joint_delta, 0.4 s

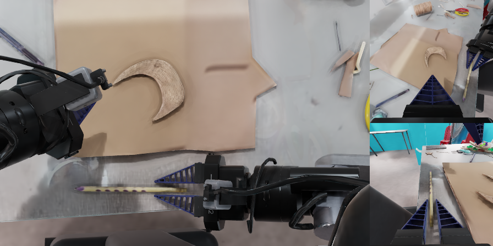R joints -29 -57 85 -118 -50 4 -117, 134 31 8, 5 89 -45, 100 -5 0, 22. L joints 11 35 8 -135 72 77 136, 267 148 104, 31 -68 -67, -91 -42 0, 0. Camera 154 196 864, 10 -24 -97, -3 -97 24

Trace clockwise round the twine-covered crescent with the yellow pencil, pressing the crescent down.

R487500517509496487500478
